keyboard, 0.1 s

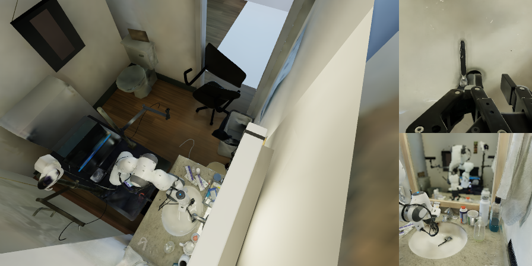R -91 1782 156, 14 98 -14, 87 -5 50, 30. Camera 1782, 0 90 44, 100 0 0

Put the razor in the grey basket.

> a2 f19 s10 z6
